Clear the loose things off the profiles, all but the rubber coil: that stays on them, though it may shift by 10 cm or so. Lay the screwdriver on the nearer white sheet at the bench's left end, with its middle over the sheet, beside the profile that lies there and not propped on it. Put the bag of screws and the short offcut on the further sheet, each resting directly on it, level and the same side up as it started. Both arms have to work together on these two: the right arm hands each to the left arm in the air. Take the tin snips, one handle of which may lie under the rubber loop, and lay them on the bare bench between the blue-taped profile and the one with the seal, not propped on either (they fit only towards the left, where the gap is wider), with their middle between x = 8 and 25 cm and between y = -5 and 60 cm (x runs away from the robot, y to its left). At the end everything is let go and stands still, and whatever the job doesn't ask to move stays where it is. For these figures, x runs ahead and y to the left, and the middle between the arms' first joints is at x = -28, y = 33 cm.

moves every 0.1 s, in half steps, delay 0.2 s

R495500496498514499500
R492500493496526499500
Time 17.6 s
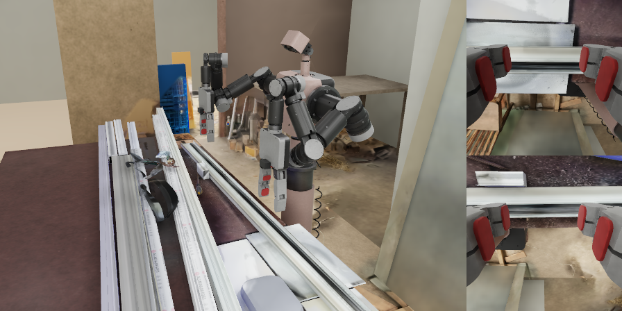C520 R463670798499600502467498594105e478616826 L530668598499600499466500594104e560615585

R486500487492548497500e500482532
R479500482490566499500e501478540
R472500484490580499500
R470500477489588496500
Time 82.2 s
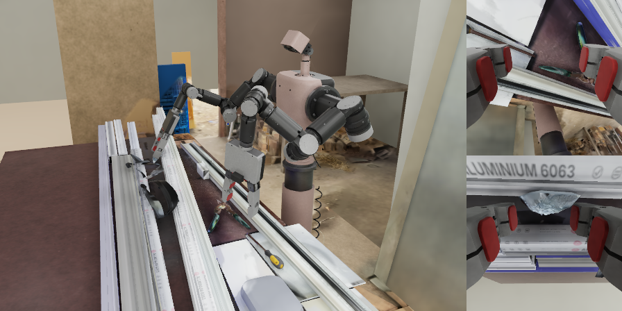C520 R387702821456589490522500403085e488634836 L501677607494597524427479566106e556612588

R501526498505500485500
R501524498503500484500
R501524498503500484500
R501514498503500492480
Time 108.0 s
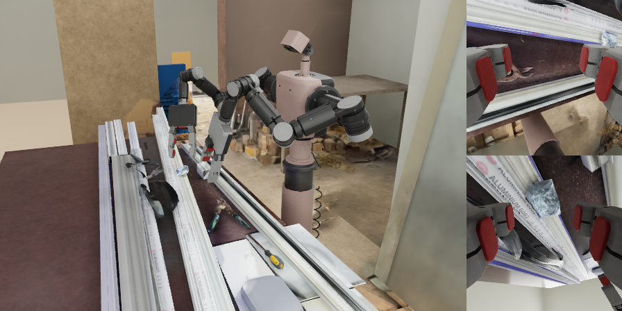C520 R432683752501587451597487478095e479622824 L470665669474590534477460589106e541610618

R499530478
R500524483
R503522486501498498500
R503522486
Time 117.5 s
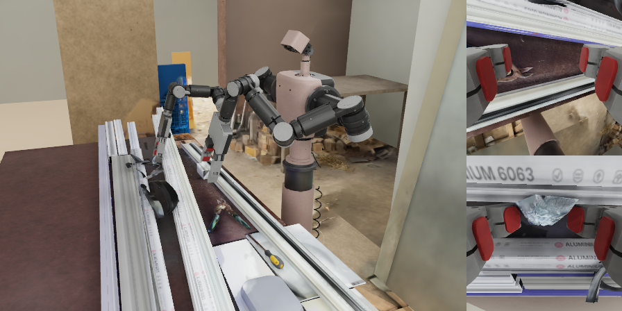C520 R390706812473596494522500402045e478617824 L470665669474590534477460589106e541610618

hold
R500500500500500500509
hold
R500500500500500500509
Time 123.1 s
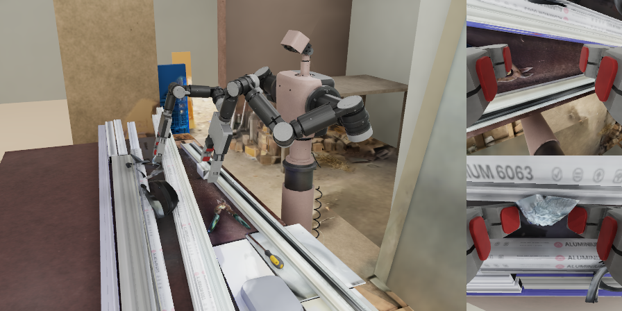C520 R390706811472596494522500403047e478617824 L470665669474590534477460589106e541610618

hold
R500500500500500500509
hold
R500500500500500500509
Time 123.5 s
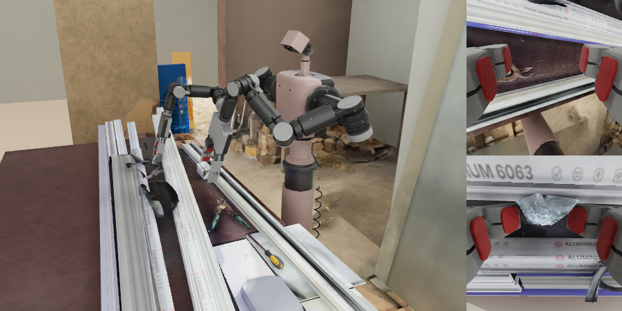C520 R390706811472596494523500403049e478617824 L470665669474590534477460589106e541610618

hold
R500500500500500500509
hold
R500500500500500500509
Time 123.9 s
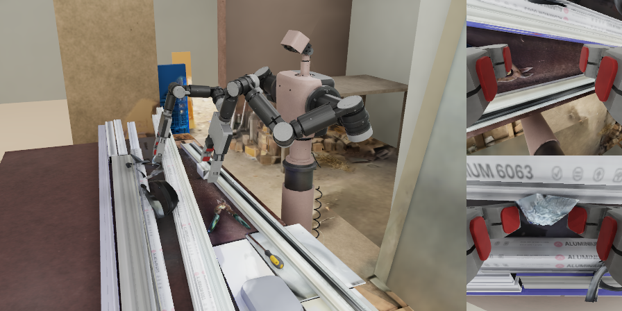C520 R390706811472596494523500403049e478617824 L470665669474590534477460589106e541610618

hold
R500500500500500500509
hold
R500500500500500500509
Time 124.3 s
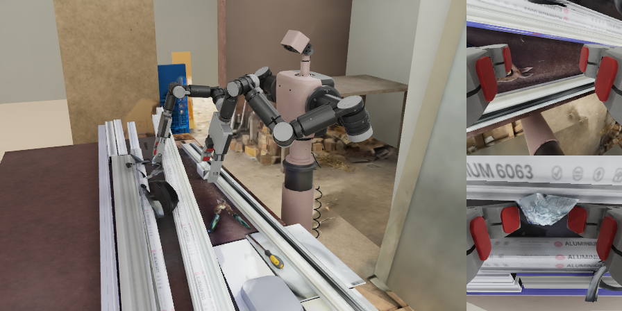C520 R390706811472596494522500403047e478617824 L470665669474590534477460589106e541610618

hold
R500500500500500500509
hold
R500500500500500500510
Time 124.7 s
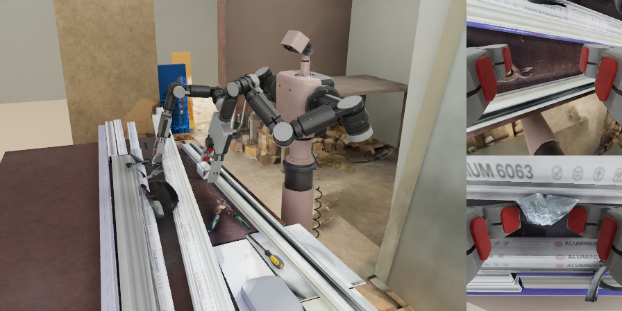C520 R390706811472596494522500403046e478617824 L470665669474590534477460589106e541610618

hold
R500500500500500500509
hold
R500500500500500500510
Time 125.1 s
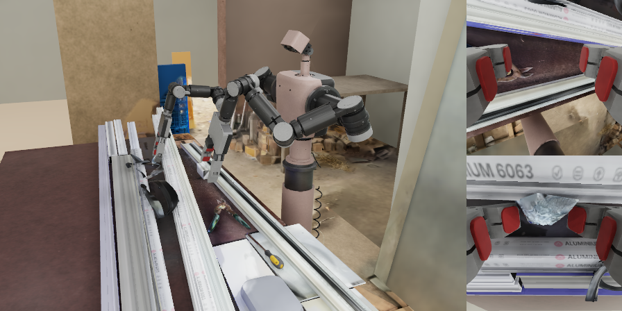C520 R390706811472596494522500403046e478617824 L470665669474590534477460589106e541610618

hold
R500500500500500500510
hold
R500500500500500500510
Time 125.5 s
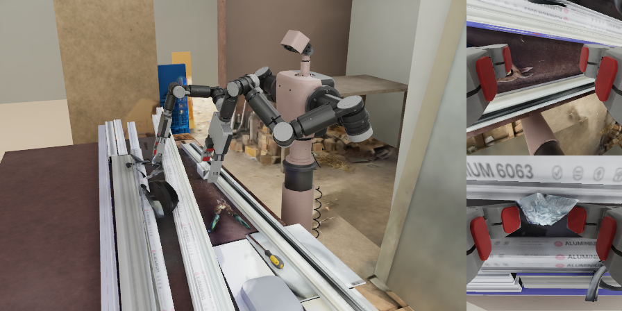C520 R390706811472596494522500403045e478617824 L470665669474590534477460589106e541610618

hold
R502500501500500500509
hold
R500500500500500500510
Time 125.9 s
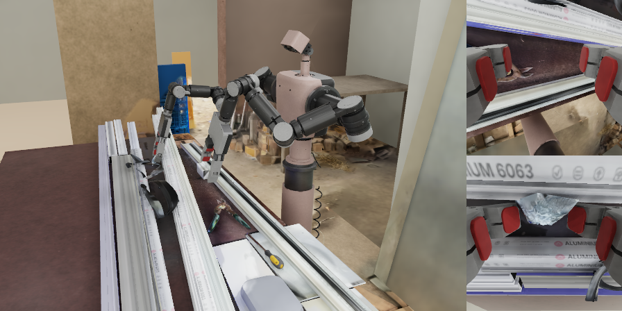C520 R390706811472596494523500403045e478617824 L470665669474590534477460589106e541610618

hold
R502492501501500498506
R502484501
R500480500500500500505
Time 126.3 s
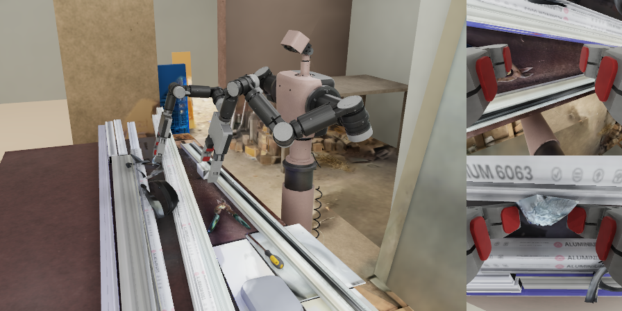C520 R390706812473596494522500402045e478617824 L470665669474590534477460589106e541610618

R502482501
R502490501500498500505
hold
R500500500500500500507
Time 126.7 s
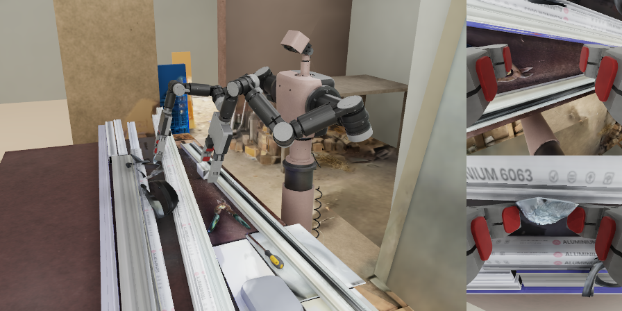C520 R391703811473596494523500403045e477615824 L470665669474590534477460589106e541610618

hold
R500498500500500500510
hold
R500500500500500500510
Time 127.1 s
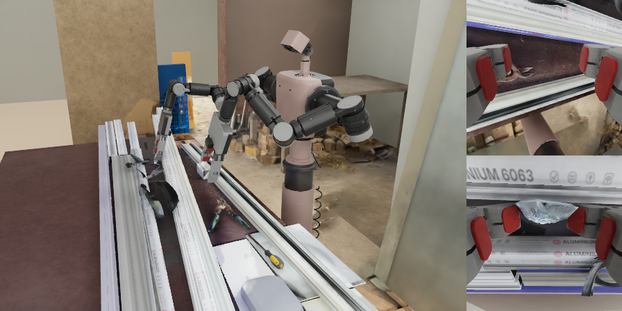C520 R391703811473596494523500403045e477615824 L470665669474590534477460589106e541610618

hold
R500500500500500500510
hold
R500500500500500500509
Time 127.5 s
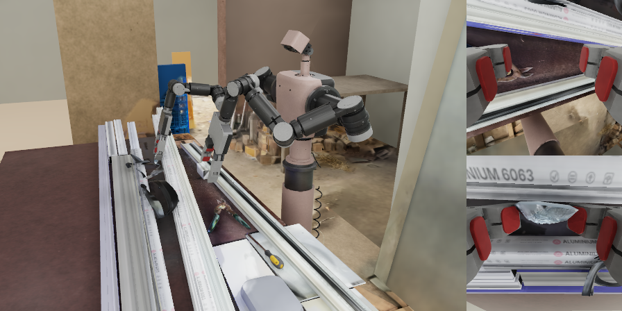C520 R391703811473596494523500403047e477615824 L470665669474590534477460589106e541610618

hold
R500500500500500500508
hold
R500500500500500500508
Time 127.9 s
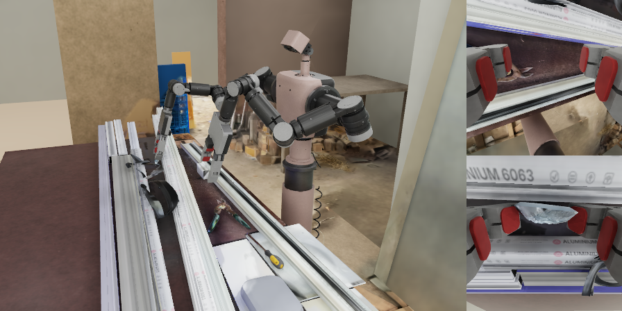C520 R391703811473596494523500403048e477615824 L470665669474590534477460589106e541610618

hold
R500500500500500500507
hold
R500500500500500500507
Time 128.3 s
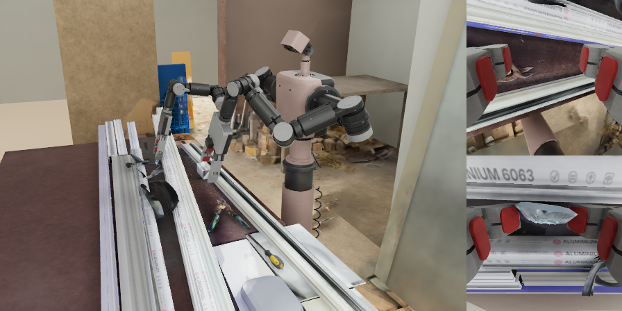C520 R391703811473596494523500403049e477615824 L470665669474590534477460589106e541610618

hold
R500500500500500500507
hold
R500500500500500500508
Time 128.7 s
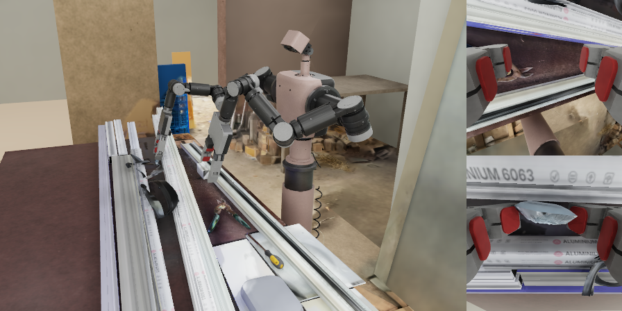C520 R391702811473596494523500403049e477615824 L470665669474590534477460589106e541610618

hold
R500500500500500500507
hold
R500500500500500500508
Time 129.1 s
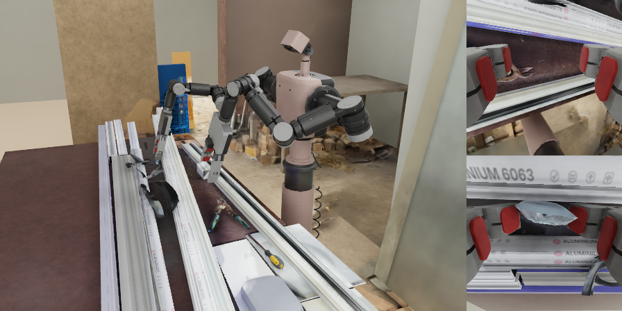C520 R391702811473596494523500403048e477615824 L470665669474590534477460589106e541610618

hold
R500500500500500500508
hold
R500500500500500500508
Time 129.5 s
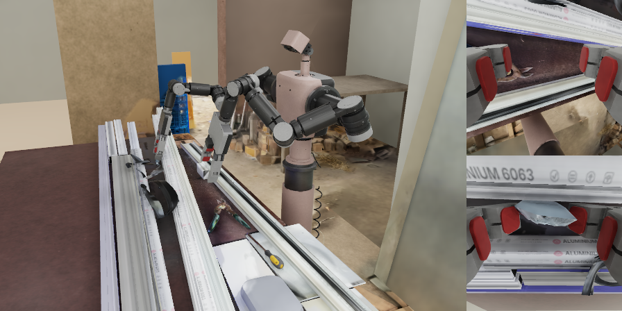C520 R391702811473596493523500403048e477615824 L470665669474590534477460589106e541610618

hold
R500500500500500500508
hold
R498500499500500500508
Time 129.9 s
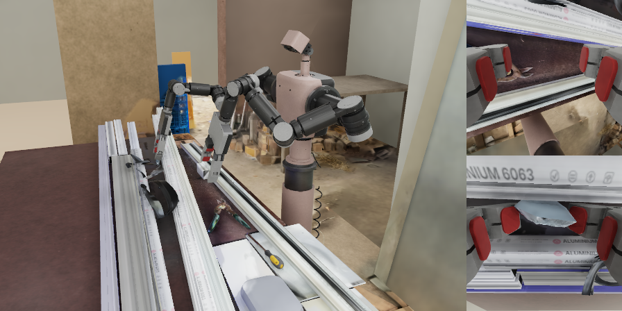C520 R391702811473596494523500403047e477615824 L470665669474590534477460589106e541610618

hold
R502500501500500500508
hold
R500500500500500500506
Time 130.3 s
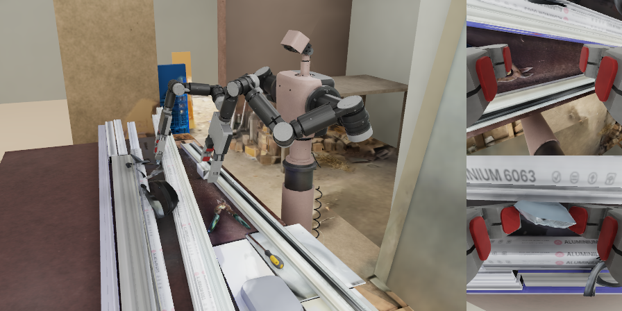C520 R390702811473596493523500403050e477615824 L470665669474590534477460589106e541610618

hold
hold
hold
R500500500500500500506
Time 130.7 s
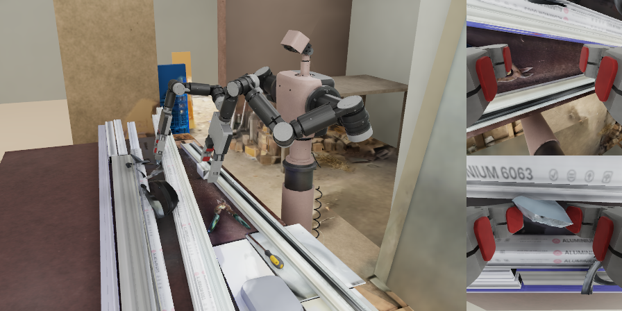C520 R391702811473596493523500403048e477615824 L470665669474590534477460589106e541610618

hold
R500500500500500500506
hold
R500500500500500500506
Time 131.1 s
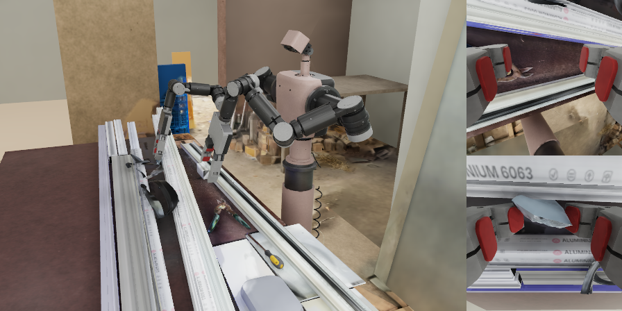C520 R391702811473596493523500403047e477615824 L470665669474590534477460589106e541610618

hold
R500500500500500500505
hold
R500500500500500500505
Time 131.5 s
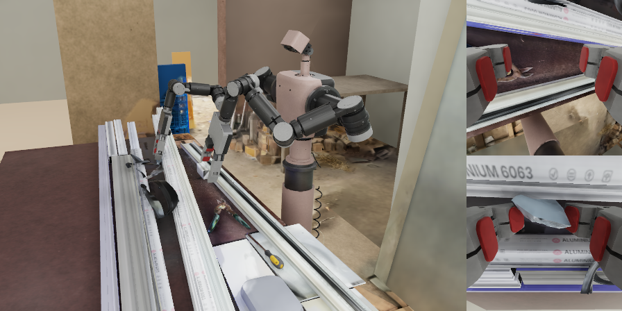C520 R390702811473596493523500403046e477615824 L470665669474590534477460589106e541610618

hold
hold
hold
hold
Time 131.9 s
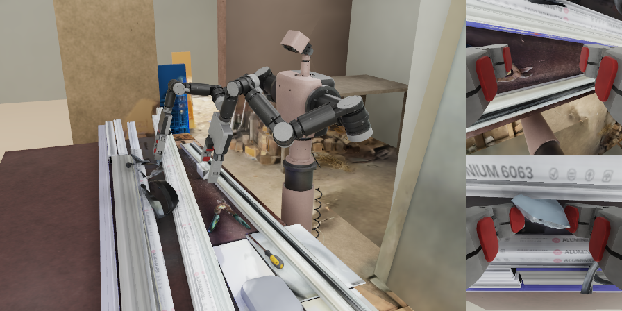C520 R390702811473596493523500403048e477615824 L470665669474590534477460589106e541610618

hold
R500500500500500500492
R500500500500500500493
R498502499500500500496
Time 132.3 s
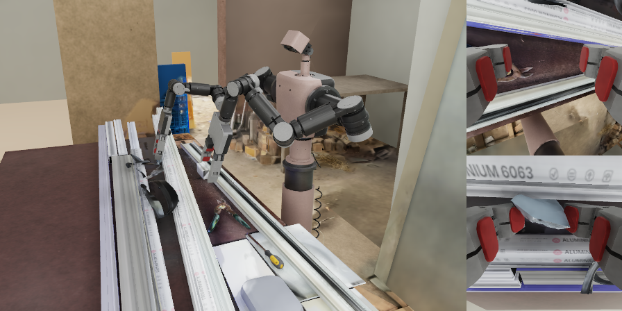C520 R390702811473596493523500403045e477615824 L470665669474590534477460589106e541610618

hold
R498502499500496500500
R496500501500494500505
R494500500500492500489
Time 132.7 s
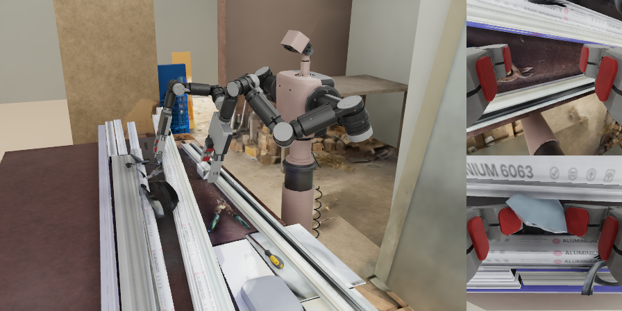C520 R390703811473596493524500403034e477614823 L470665669474590534477460589106e541610618

R494500498500490500500
R494502498500490500495
R492502499500490500495
R492500499500490500493
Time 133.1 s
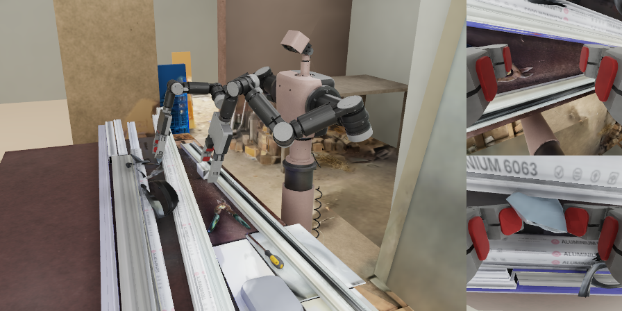C520 R390703811474596492530500405024e476610823 L470665669474590534477460589106e541610618

R494498498500492500494
R496498499500496500495e499490497
R498500499500498500495
R499500502500500500505e502506501
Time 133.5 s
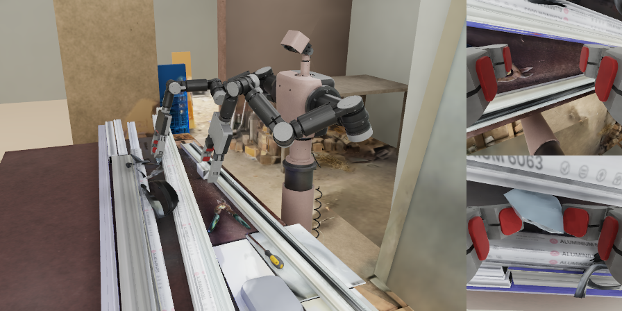C520 R389703810475596490536500407022e476605821 L470665669474590534477460589106e541610618

Re502510501
Re502510501
Re503510499
Re503510499
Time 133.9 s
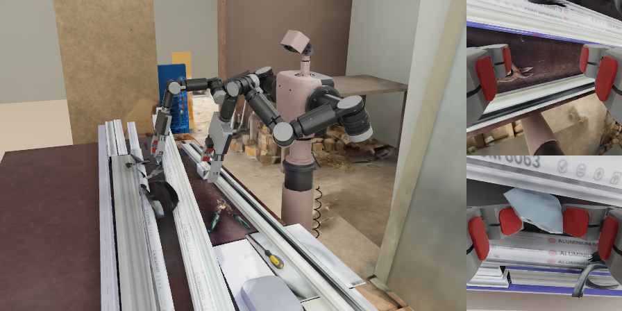C520 R388703810475596490536499407022e475604821 L470665669474590534477460589106e541610618

Re502510501
Re502510501
Re503510499
Re503512499
Re503512499
Re503510499
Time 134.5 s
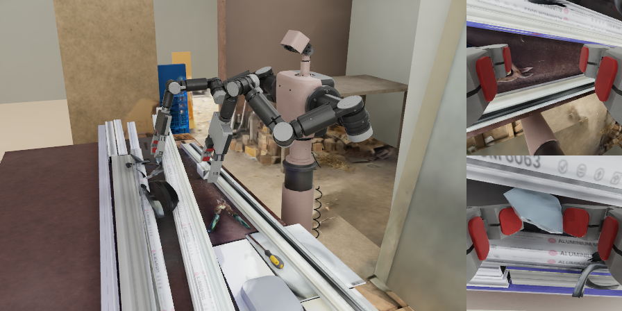C520 R388703810475596490536499407022e476606822 L470665669474590534477460589106e541610618

R501500498498504506500
R500496500498506506500
R499498508499508510500
R499494502497512516500
R503496503494514517500
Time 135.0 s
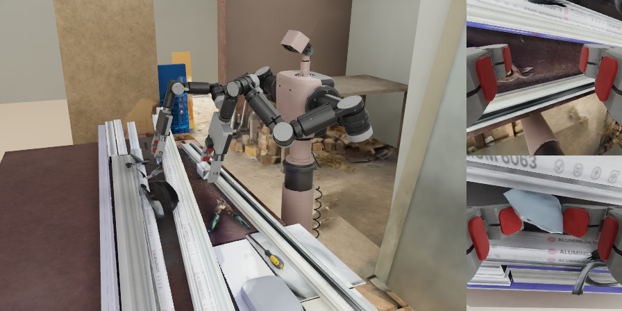C520 R388702810471595489533499406022e478615827 L470665669474590534477460589106e541610618

R504496501493510519500
R501498503495510521500
R502498501496506524500
R504500501496500524500
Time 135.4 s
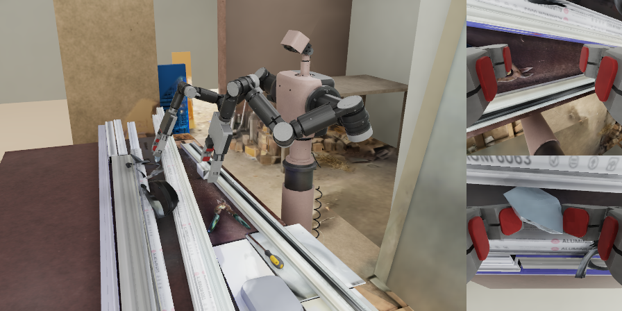C520 R388700810455589488524499403022e487634835 L470665669474590534477460589106e541610618

R501500503493500525500
R501502504493500525500
R503502503494500523500
R504502501494500523500
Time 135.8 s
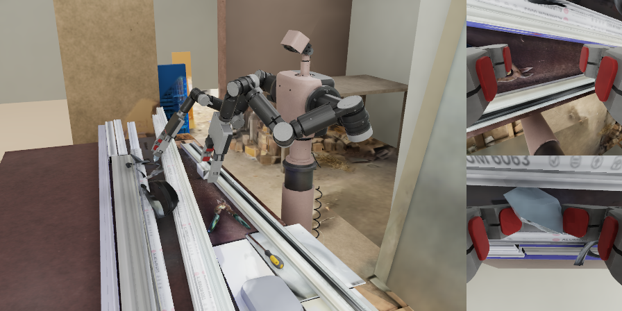C520 R387699810439578485523500403022e501648840 L470665669474590534477460589106e541610618

R501504503494500523500
R499506502497500522500
R499506502497502520500
R500506500496502518500
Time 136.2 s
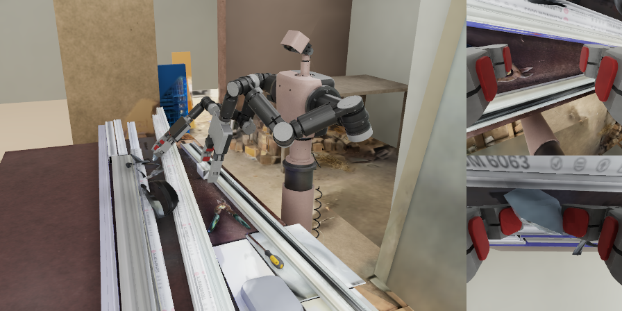C520 R387698810427566482524500403022e514657841 L470665669474590534477460589106e541610618

R500506500495500515500
R499506502495500513500
R501504504499500508500
R501504503
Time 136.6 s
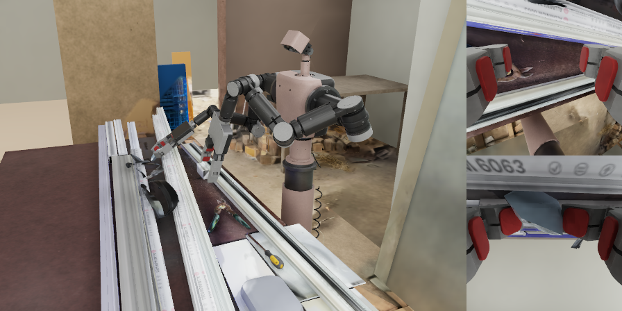C520 R386698809418554480524500403022e525663839 L470665669474590534477460589106e541610618

hold
hold
hold
hold
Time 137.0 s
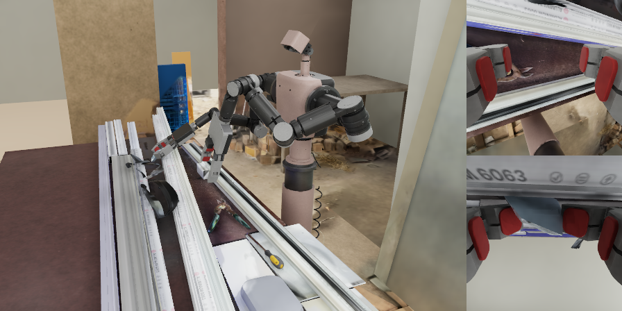C520 R386699810418554480524500403022e528664839 L470665669474590534477460589106e541610618

R503500503501500498514
R506498502500500500509
R506494502500500500520
R508496503500500500512
R506498500498502499518
R506500502500502500507
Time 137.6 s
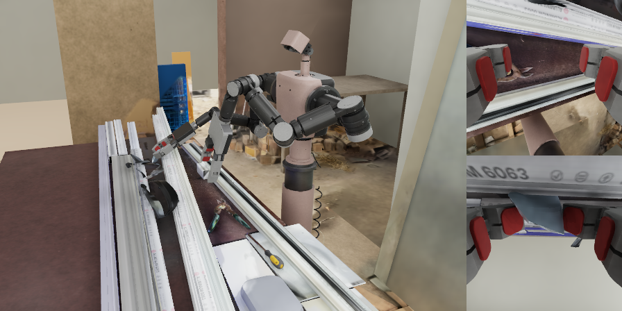C520 R388698810418554480524501403042e529664839 L470665669474590534477460589106e541610618

R504498501500500500512
R502498501500500500509
R500498500500500500514
R501500498500500500512
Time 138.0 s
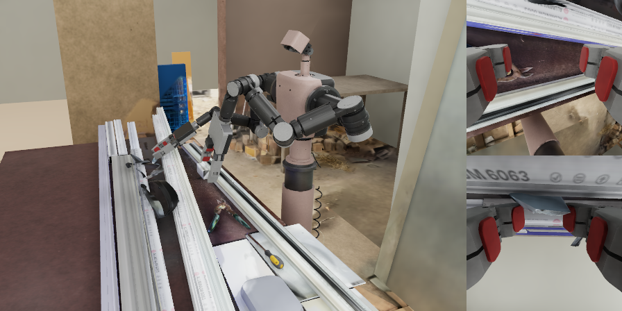C520 R388698810418554481523501403058e529664839 L470665669474590534477460589106e541610618

hold
hold
hold
hold
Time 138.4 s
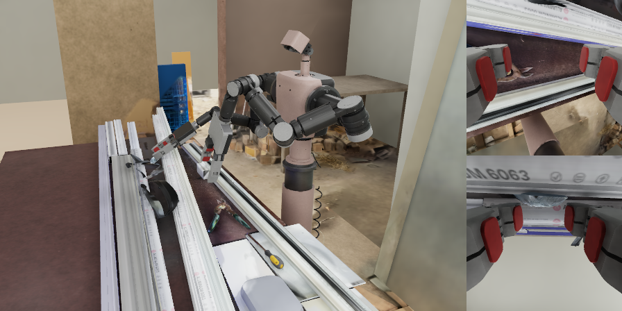C520 R388697810418553481523501403068e529664839 L470665669474590534477460589106e541610618

hold
hold
hold
hold
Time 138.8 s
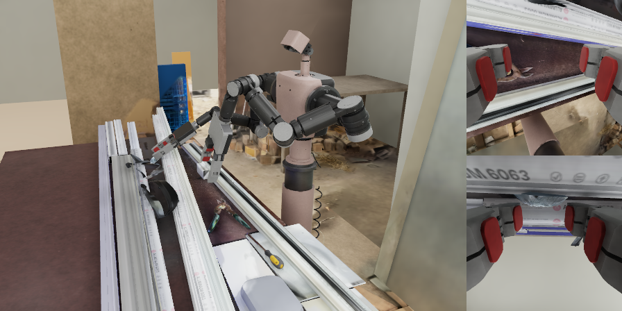C520 R388697810418553481523501403068e529664839 L470665669474590534477460589106e541610618

hold
hold
hold
hold
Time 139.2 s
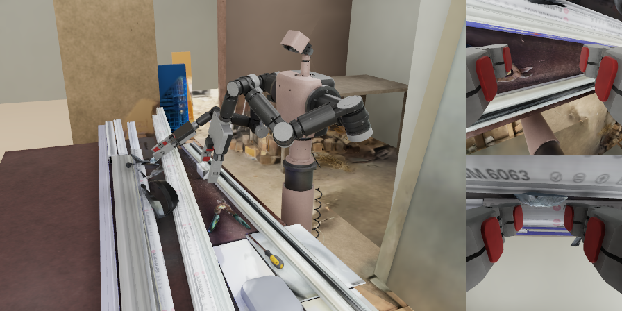C520 R388697810418553481523501403069e529664839 L470665669474590534477460589106e541610618

hold
hold
R499500502500500500516
R499500502500500500517
R500500500500500500506
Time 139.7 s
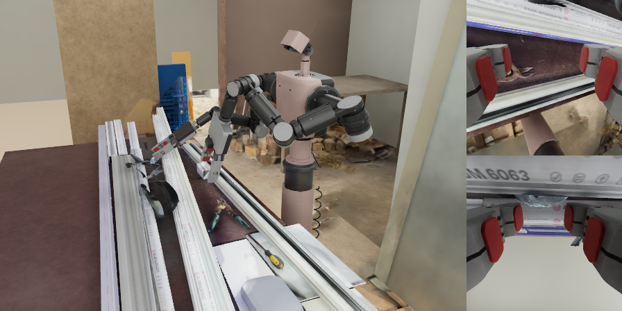C520 R388697810418554481523501403080e529664839 L470665669474590534477460589106e541610618

hold
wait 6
R500502500502500488500
R502504501504500476500
R497496501509500469500
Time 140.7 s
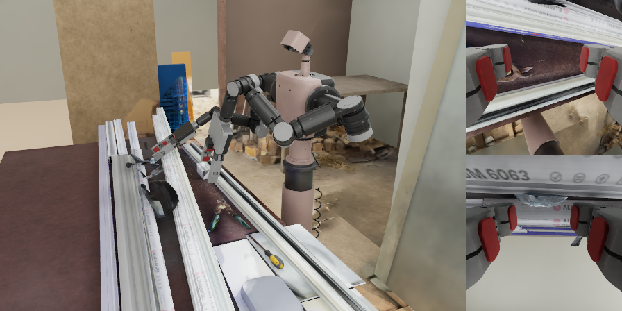C520 R389699811419556481523500403086e527663839 L470665669474590534477460589106e541610618

R497498503510500463500
R494494504509500461500
R494496504510500459500
R494496504510500459500
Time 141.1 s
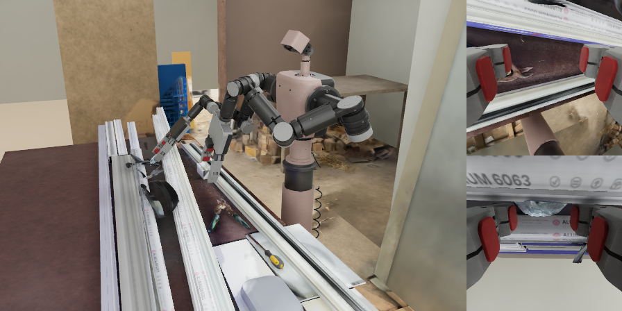C520 R390701811439578486523500403086e503649840 L470665669474590534477460589106e541610618

R494496504510500459500
R495496502507502467500
R496494499506502477500
R498496499502500488500
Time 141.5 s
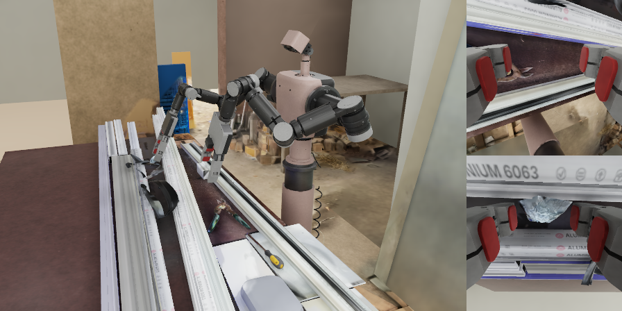C520 R389702813464593492522500402086e483628833 L470665669474590534477460589106e541610618

R498494499
hold
hold
hold
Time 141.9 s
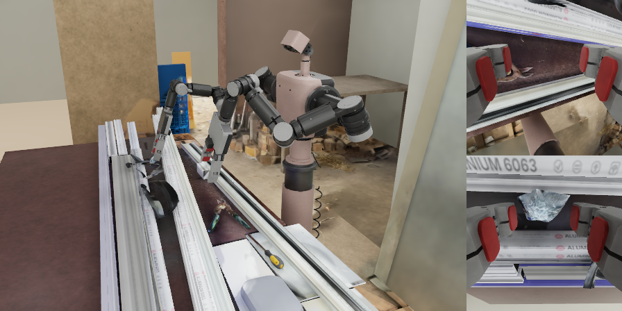C520 R389701812469595493522500403086e479619829 L470665669474590534477460589106e541610618

hold
R497510501499500508507
R496520505499500516507
R499528510497500516500
R497528508498500512500
R497526503500500506500
